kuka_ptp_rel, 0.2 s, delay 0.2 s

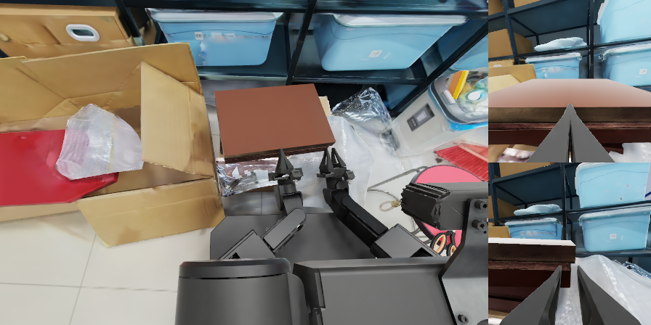R joints 3 14 34 -73 -25 -17 -50, 394 -140 393, 93 12 36, 16 -99 -6, 25. L joints -1 -4 -52 83 11 60 28, 367 53 447, 96 13 24, 15 -99 -7, 0. Camera 69 194 1091, 38 -2 -93, -2 -100 2

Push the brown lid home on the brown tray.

R: GRIP(26.1)
